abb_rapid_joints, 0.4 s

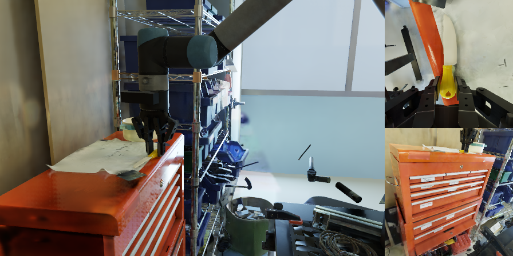R joints -187 -54 93 -129 -90 -88, 666 48 347, 0 0 -100, 99 -17 0, 24. Camera 370 791 581, 25 -94 -22, -97 -25 0
MoveAbsJ [-187.4,-54.1,93.1,-128.9,-90.1,-87.6], vmax, fine, tool0;
g_MoveTo 23.6;

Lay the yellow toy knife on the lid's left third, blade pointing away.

MoveAbsJ [-184.9,-55.9,89.7,-123.6,-90.1,-85.1], vmax, fine, tool0;
g_MoveTo 0.0;
